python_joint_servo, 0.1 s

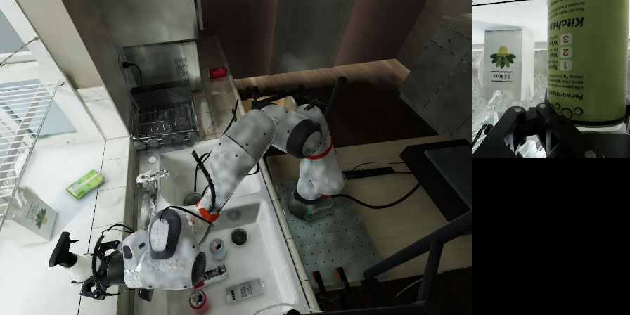R joints -1 25 32 -95 -107 135 110, 779 271 225, 93 -21 -31, 22 98 -1, 61. Camera 398 486 900, -9 -61 -78, -99 15 0
arm.servo_j([-0.012, 0.434, 0.559, -1.662, -1.860, 2.358, 1.917])
arm.gripper.move(0.061)

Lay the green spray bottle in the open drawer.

arm.servo_j([-0.017, 0.401, 0.561, -1.678, -1.834, 2.352, 1.910])
arm.gripper.move(0.021)
